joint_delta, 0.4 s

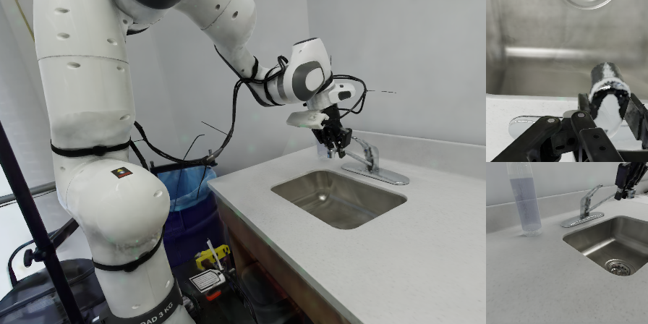R joints 17 9 -7 -123 -1 148 12, 622 109 127, 27 2 -96, 0 100 2, 34. Camera 32 -435 396, 41 86 -31, 86 -48 -17

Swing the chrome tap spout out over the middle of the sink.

R519499495508463476578501
